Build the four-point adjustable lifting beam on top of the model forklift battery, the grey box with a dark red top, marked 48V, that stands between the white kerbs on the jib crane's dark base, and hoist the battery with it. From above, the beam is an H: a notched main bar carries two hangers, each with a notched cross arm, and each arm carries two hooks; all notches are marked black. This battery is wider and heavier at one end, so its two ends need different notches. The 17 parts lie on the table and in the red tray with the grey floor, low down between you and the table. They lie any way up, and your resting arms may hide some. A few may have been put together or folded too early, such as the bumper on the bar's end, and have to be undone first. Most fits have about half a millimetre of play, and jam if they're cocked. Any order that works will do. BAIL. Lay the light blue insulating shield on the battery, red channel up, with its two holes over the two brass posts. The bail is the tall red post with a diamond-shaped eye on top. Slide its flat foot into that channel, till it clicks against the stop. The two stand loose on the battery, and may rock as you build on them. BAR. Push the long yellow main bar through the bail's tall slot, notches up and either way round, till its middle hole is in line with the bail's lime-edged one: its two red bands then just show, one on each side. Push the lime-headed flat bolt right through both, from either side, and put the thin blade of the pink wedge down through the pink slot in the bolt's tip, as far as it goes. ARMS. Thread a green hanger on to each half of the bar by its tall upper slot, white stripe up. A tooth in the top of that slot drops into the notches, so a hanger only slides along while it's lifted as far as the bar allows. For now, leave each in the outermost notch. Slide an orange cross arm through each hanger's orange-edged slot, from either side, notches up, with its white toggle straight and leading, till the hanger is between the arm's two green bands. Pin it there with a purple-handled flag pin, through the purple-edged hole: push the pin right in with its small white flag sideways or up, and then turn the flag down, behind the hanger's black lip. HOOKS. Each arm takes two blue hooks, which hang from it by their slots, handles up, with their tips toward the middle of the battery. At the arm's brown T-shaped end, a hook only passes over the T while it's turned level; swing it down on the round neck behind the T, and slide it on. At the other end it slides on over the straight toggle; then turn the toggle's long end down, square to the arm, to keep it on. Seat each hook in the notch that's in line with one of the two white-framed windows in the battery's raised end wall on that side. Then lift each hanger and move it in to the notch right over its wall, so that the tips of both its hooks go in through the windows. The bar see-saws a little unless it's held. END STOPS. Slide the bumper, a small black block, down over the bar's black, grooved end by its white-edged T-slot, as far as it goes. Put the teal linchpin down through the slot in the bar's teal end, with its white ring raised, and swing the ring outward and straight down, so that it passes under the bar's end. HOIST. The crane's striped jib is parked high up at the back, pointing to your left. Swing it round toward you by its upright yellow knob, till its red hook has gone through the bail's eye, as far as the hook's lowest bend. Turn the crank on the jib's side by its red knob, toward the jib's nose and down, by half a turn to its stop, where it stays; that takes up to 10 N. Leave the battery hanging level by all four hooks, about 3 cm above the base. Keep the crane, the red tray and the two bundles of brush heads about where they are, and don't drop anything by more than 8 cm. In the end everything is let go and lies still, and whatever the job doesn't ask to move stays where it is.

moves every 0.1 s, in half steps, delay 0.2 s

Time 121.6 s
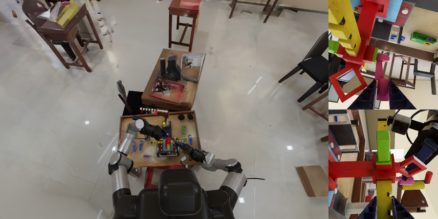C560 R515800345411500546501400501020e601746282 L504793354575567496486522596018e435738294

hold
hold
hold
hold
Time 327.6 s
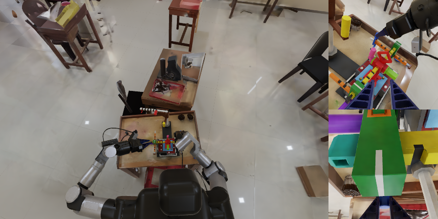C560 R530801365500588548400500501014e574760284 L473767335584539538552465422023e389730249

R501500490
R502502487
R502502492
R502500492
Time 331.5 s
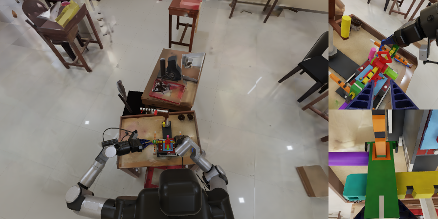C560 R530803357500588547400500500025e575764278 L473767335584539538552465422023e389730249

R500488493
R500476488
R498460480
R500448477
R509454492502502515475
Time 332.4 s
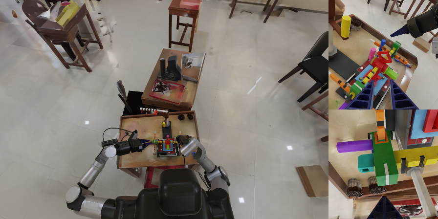C560 R532793354490588546401487503000e579764277 L473767335584539538552465422023e389730249

R514508513490512536500
R514512513490512536500
R510512513490512536500
R511512512488512535500
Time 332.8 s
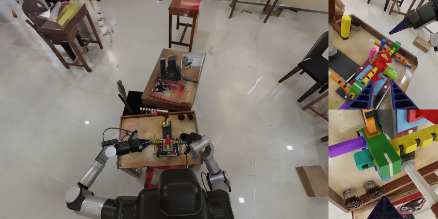C560 R534793357470585543408462511000e582766272 L473767335584539538552465422023e389730249

R511510512488512535500
R514510513488512535500
R511510512487512533500
R511510512485512534500
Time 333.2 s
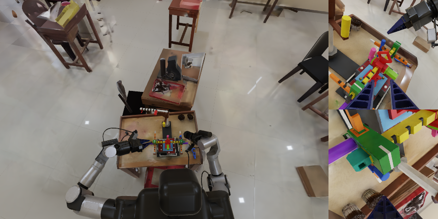C560 R535795359452578540422441521000e582768269 L473767335584539538552465422023e389730249

R511508512485512534500e512496500
R512506514485514534500e513494502
R514504513484514532500
R512504514484512532500
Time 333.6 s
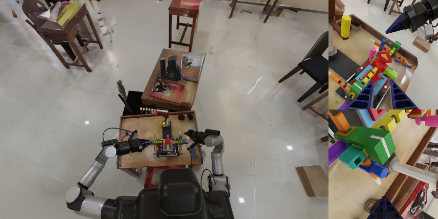C560 R536797361436568536441427534000e583768269 L473767335584539538552465422023e389730249

R511500515484512532500
R509500516482514533500
R506498515482514533500
R506498515481514532500
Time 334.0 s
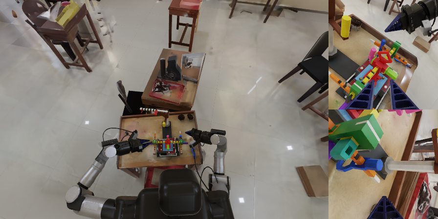C560 R539798363425556535463420547000e583767270 L473767335584539538552465422023e389730249

R505496516481512532500e505490513
R496500514481512532500e504492511
R494508510479514528500
R489508502485510518500
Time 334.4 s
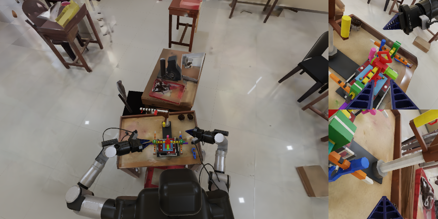C560 R539797366417542536486422560000e583766273 L473767335584539538552465422023e389730249

R491506501493504508500
R490506499
R492506498499502505500
R490506499
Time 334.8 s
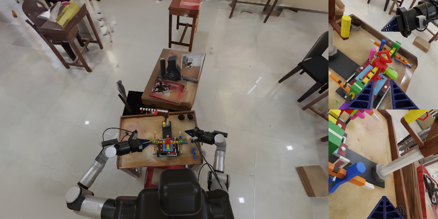C560 R537799367414536537498427568000e582766273 L473767335584539538552465422023e389730249

R492508498498502504500
R495504499
hold
hold
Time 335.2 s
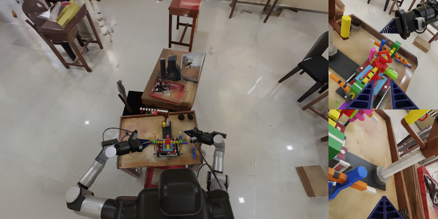C560 R536800366414534537501427569000e581766273 L473767335584539538552465422023e389730249

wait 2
R498504501496500500500
R495508503493500500500
R493508504493500500500
R494504501
R494504501
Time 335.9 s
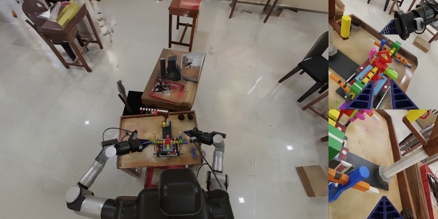C560 R535801366414535537502430571000e580766274 L473767335584539538552465422023e389730249

R490504503
R487504505
R490502503
R490502503e506496503
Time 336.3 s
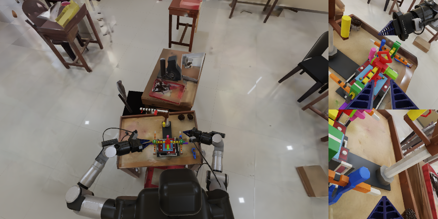C560 R534803367414536536502431572000e580766274 L473767335584539538552465422023e389730249

R489504504e507496505
R489508502
R492504502
R490502503
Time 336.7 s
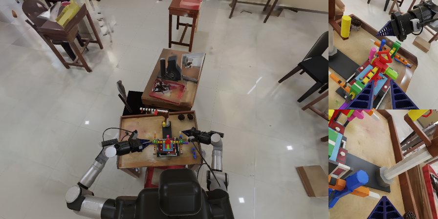C560 R532803368414536536502431572000e580765275 L473767335584539538552465422023e389730249

R489502504
R488504503
R490502503
R490504503
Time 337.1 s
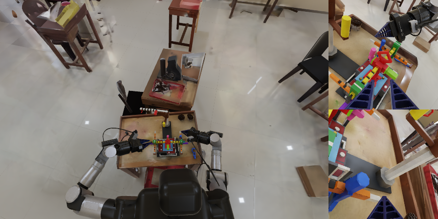C560 R531804368414536536502431572000e579765275 L473767335584539538552465422023e389730249

R489504504
R488504503
R490502503e507494505
R492504502e510494506
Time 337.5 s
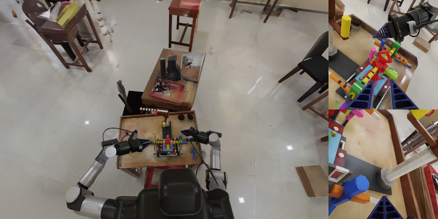C560 R529805369414536536502431572000e579765276 L473767335584539538552465422023e389730249

R494510501
R492510502
R495508503
R495508503
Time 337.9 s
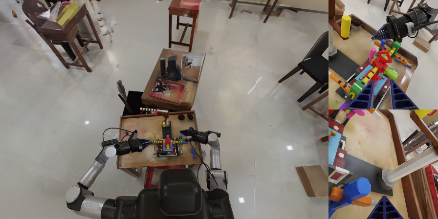C560 R528807369414536536502431572000e579764277 L473767335584539538552465422023e389730249

R498508504
R498506504
R498506504
R499506505
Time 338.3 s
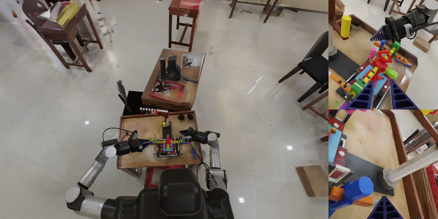C560 R527809370414536536501431572000e579763278 L473767335584539538552465422023e389730249

R499508505
R499506505
R500506504
R500508504
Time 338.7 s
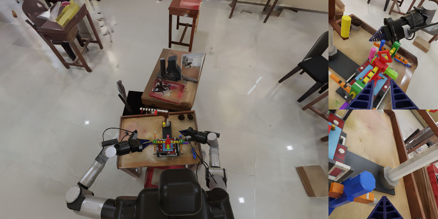C560 R527810371414536536501431572000e578762280 L473767335584539538552465422023e389730249

R500510504
R499506503
R500504500
R501506497e510496501
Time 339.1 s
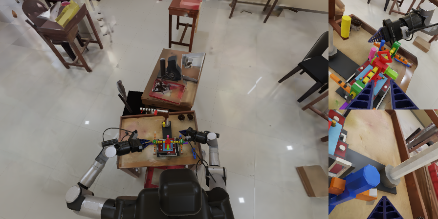C560 R527812371414536536501431572000e578761282 L473767335584539538552465422023e389730249

R500508496
R500514493
R499506491
R498504489
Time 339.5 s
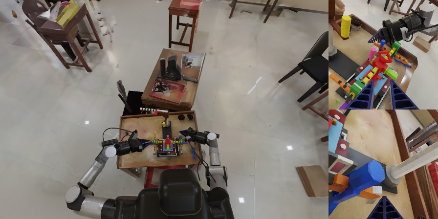C560 R527814371414536536502431572000e579761282 L473767335584539538552465422023e389730249

R497504488
R497504490
R497502490
R497500488
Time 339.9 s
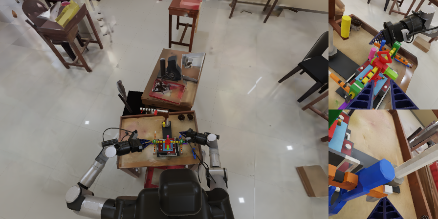C560 R528814370414536537502431572000e579762280 L473767335584539538552465422023e389730249

R497500488
R497500490
R496500489
R496500486
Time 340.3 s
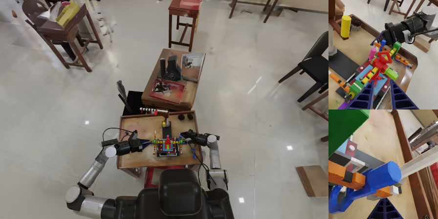C560 R528814368414536537502431572000e580764277 L473767335584539538552465422023e389730249

R495500484
R500500500500500500500
R500500500
hold
